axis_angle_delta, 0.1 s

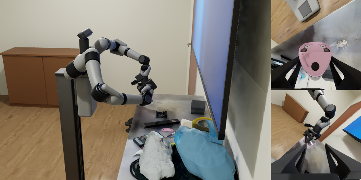R 371 44 212, -18 98 -10, 77 21 61, 56. L 363 194 88, 12 -22 -97, 48 87 -14, 76. Camera 467 -1758 836, -9 94 -34, 100 9 0

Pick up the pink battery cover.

right position: 0.4 -2.6 -1.5; rotation: -0.66 -0.68 0.31 14.7; gripper: 5.7
left position: -0.1 -2.1 -0.4; rotation: 0.38 -0.24 -0.89 6.7; gripper: 3.6
